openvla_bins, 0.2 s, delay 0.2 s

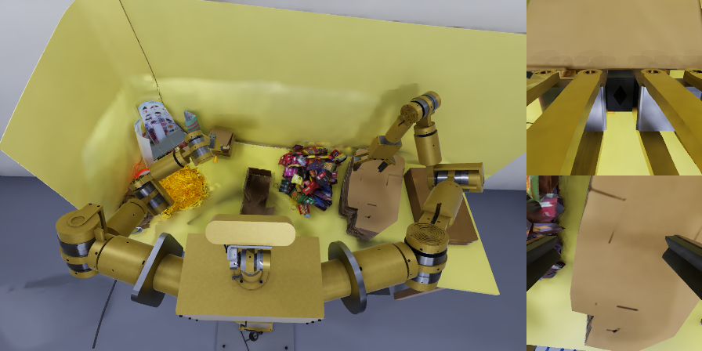R 432 -22 1202, -4 45 89, 100 4 3, 91. L -215 -128 1373, 7 2 100, 98 17 -7, 0. Camera 1198, 1 -49 -87

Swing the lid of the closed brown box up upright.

128 128 128 128 128 128 255 129 124 121 136 130 127 0
